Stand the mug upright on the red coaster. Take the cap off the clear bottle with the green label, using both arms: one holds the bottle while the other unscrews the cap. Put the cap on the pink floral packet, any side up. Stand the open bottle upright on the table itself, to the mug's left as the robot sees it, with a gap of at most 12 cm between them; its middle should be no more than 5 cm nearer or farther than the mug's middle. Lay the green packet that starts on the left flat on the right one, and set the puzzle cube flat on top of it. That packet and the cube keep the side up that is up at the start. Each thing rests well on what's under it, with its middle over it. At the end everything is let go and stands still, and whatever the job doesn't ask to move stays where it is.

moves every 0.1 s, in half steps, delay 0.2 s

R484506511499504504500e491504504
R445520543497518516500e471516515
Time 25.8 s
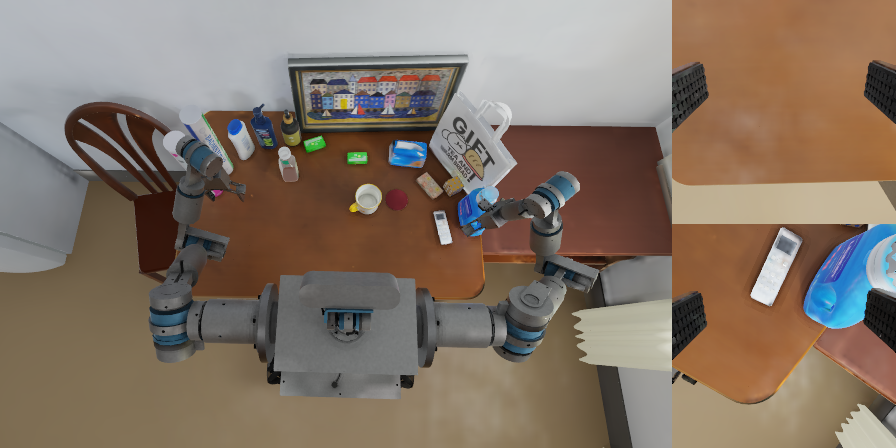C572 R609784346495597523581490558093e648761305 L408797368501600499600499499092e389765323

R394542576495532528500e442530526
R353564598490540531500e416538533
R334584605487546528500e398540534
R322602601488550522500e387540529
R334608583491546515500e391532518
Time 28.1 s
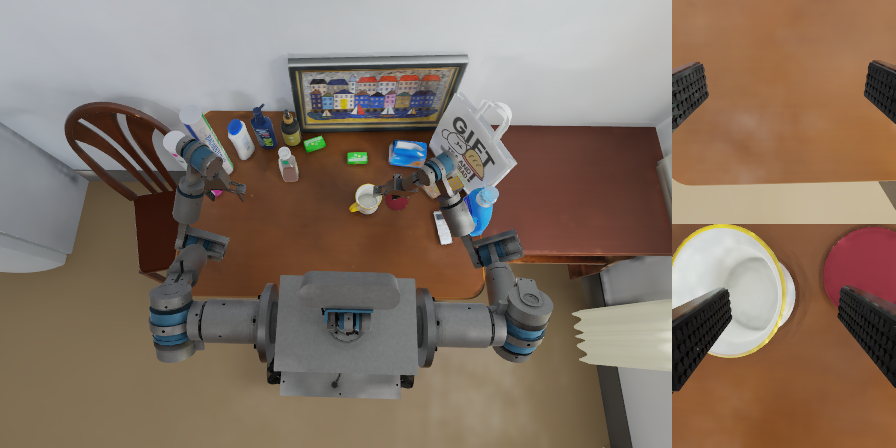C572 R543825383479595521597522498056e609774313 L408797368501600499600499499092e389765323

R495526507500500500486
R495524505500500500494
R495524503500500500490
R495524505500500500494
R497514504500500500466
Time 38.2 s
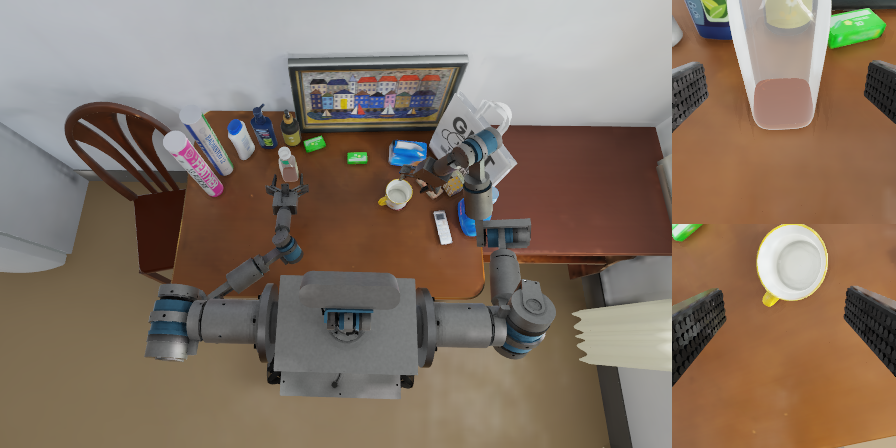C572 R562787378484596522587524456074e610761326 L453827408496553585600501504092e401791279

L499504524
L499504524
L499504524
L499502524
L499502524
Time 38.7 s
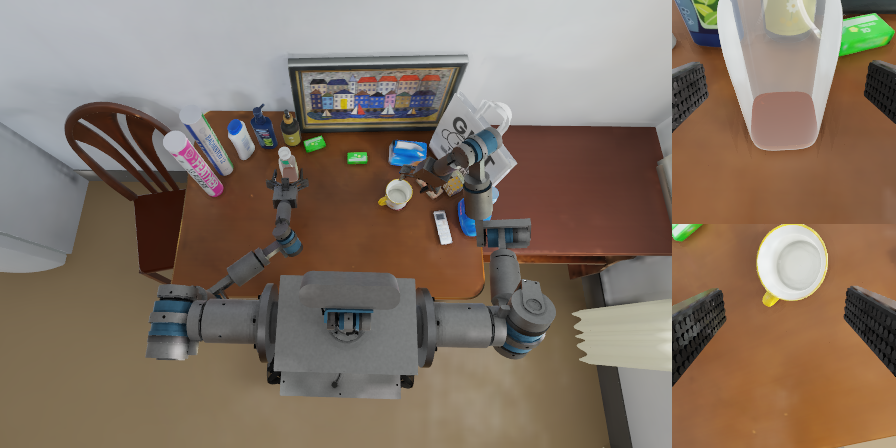C572 R562787378484596522587524456074e610761326 L453829415496553585600501504092e402791283

L499502514500502502460
L499500504500502502460
L500500500500500500460
L500500500500500500460
L500500500500500500460
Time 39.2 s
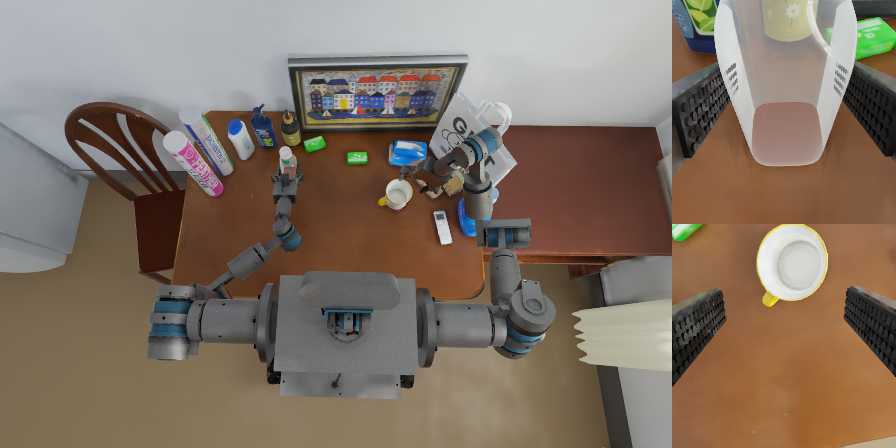C572 R562787378484596522587524456074e610761326 L453829418496553585600501504062e402790286

L502500500500500500460
hold
L500480500
L502460498
L520446494502510502490
L537438487504520503490
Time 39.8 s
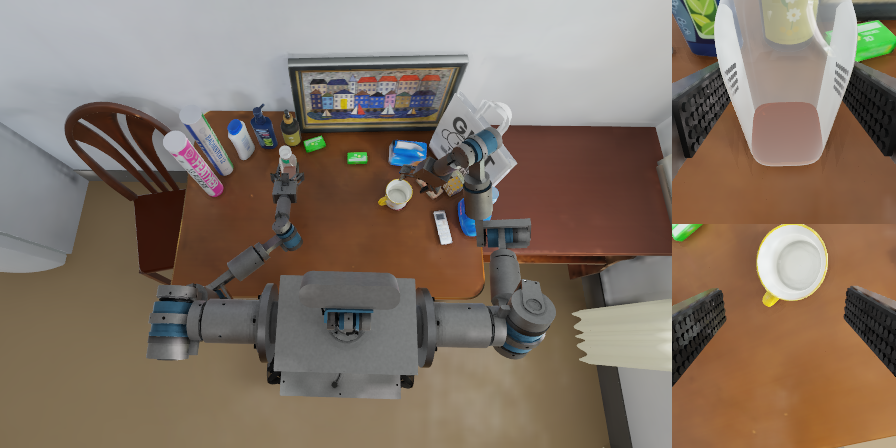C572 R562787378484596522587524456074e610761326 L453825418496553585600501504062e402790287

L535452486504518503490
L529464489504512503490
L515480495502506502490
L502496498
hold
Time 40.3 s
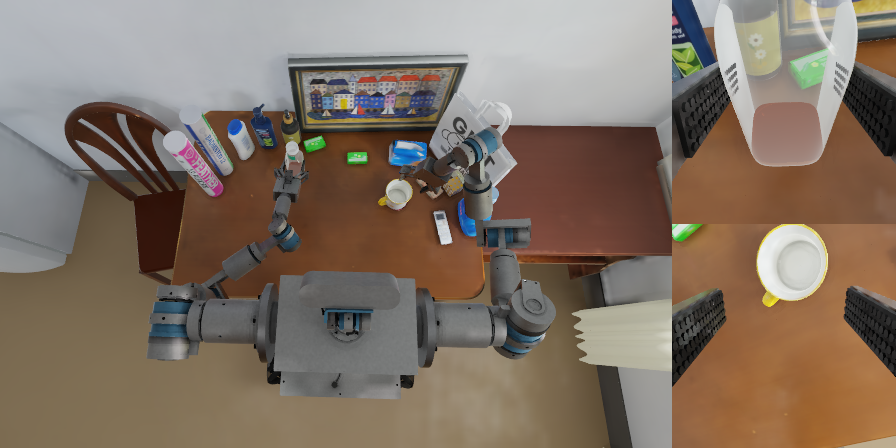C572 R562787378484596522587524456074e610761326 L461813415507551586599504490062e400789288

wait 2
L532510492500508502490e511504494
L610532470500528508490e539512477
L699546438504552513490e571518458
L758544404508566514490e592516446
L766524387512566510490e596510445
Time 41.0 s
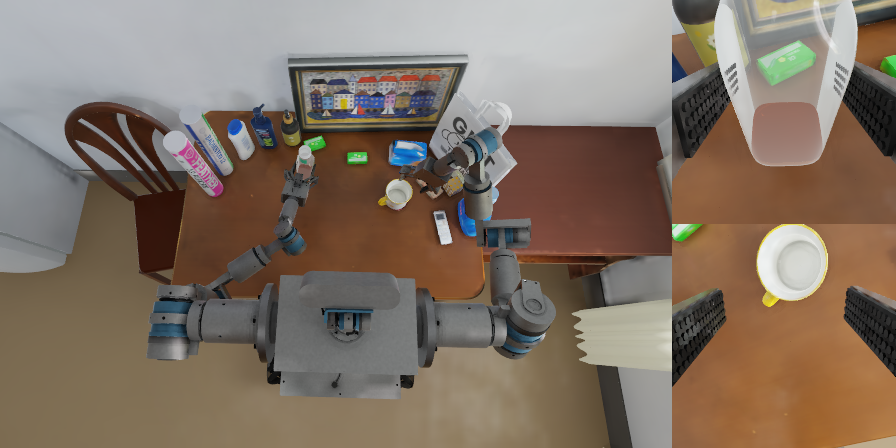C572 R562787378484596522587524456074e610761326 L483819409521551584594512469062e406790284

L728500394515554507490e584502453
L644492428512534502490e555500470
L557496470504514499490e521500486
L509500496
hold
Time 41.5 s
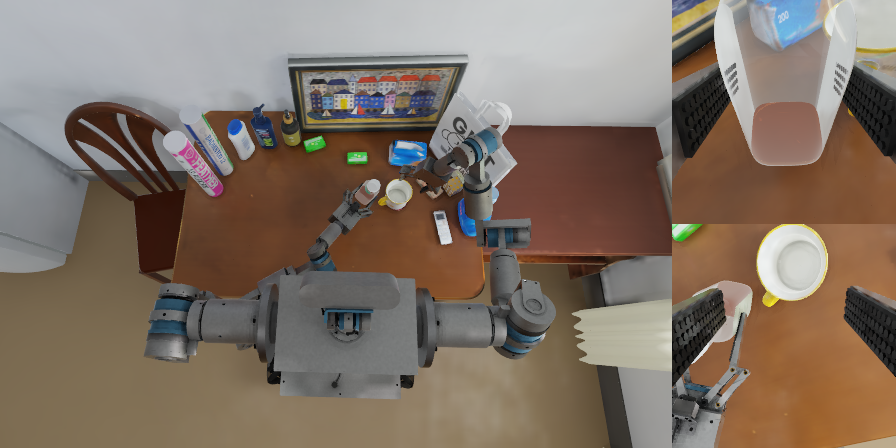C572 R562787378484596522587524456074e609761326 L530822387550545573574522436062e423792274

hold
hold
R487498504500506502500e487500502
R453498511497520504500e449496509
R412496514493536505500e404490512
R387494505491542504500e378484508
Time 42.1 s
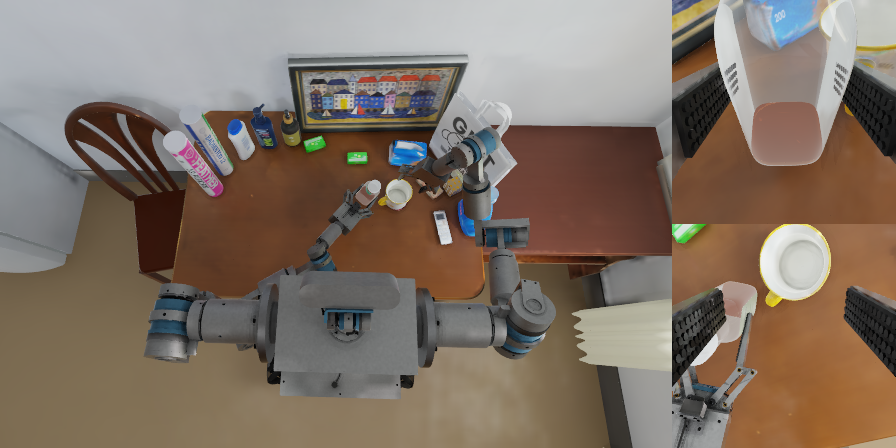C572 R558787379484596522583525450074e603760326 L530822388551546573574521436062e423792274

R380490498491542502500e374480501
R402490490494536501500e394480492
R433492489498522502500e430486491
R472498495500508500500e472494495
R494500499
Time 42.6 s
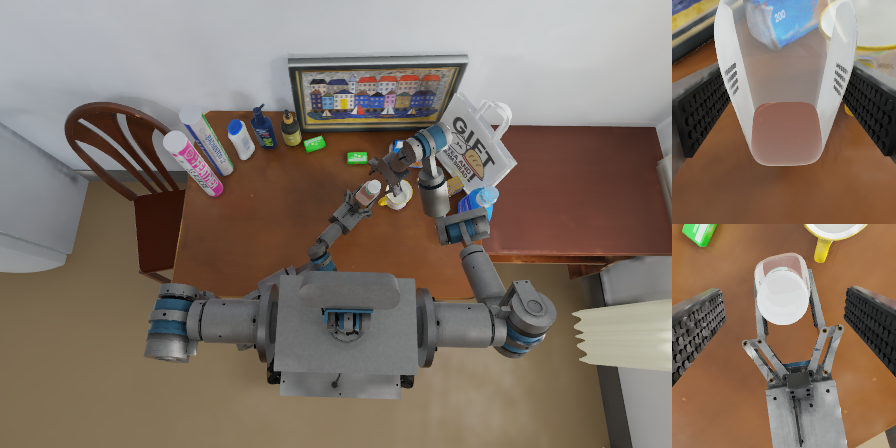C572 R532785378488597520560523423074e580757327 L530822388551546573574521436062e423792274

hold
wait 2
R502508502
R504518503
R505522505
R505524505
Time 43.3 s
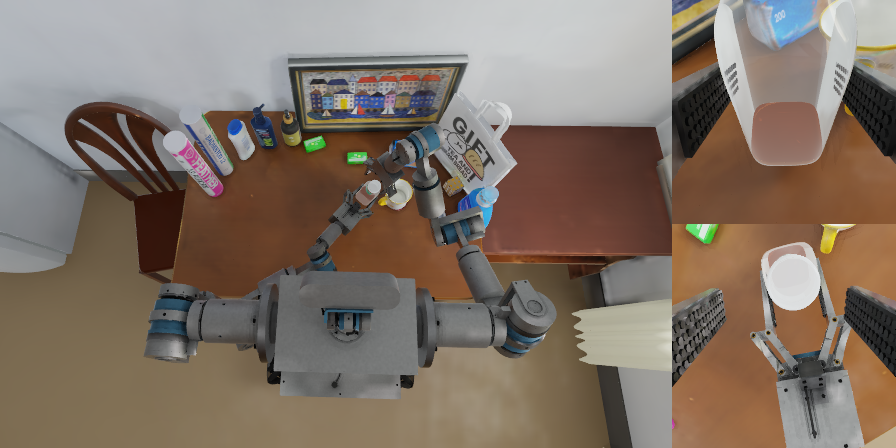C572 R532786379488597521559524423074e577757326 L530822388551546573574521436062e423792274

R503522505498500502495
R502522502498500502495
R502522502500500500491
R499520504500500500494
R499520504500500500491
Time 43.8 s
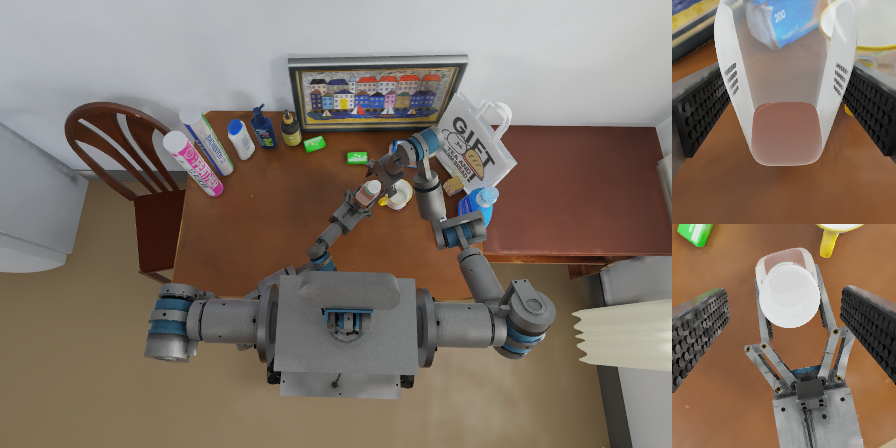C572 R533792380488597520559523422068e579760324 L530822388551546573574521436062e423792274

R497518504500500500494
R498510502500500500460
R500504500500500500460
R500500500500500500460
R500500500500498500460
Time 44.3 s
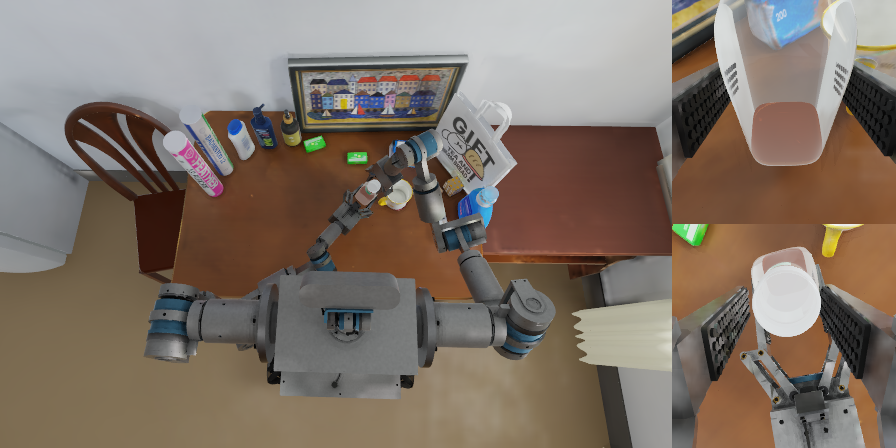C572 R532796381488597520559523422042e579762323 L530822388550546573574521436062e423792274

R500500500500498500460
R500500500500500500460
R500500500504458491490
R500500500510414481490
R502500500512404482490
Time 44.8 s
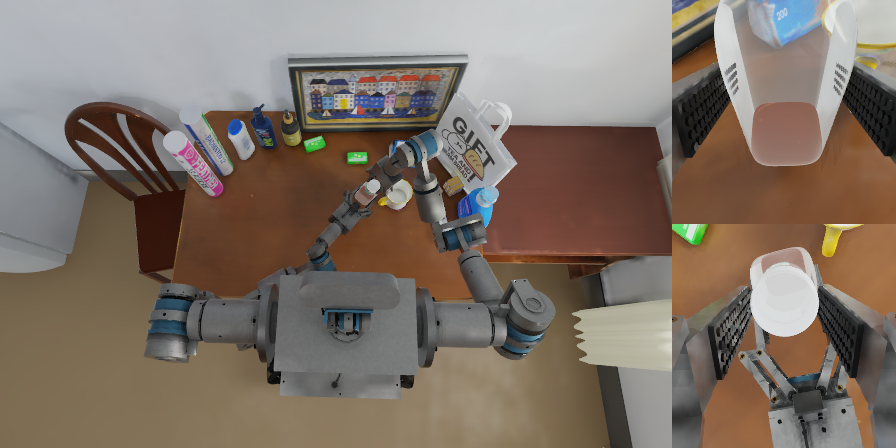C572 R532796381488597520570522432042e581761324 L530823388550546573574521436062e423792274

R502500500510406481490
R502500500510406479490
R500498500512406482490e520490512
R502500500512406482490e517492507
R500500500510406481490
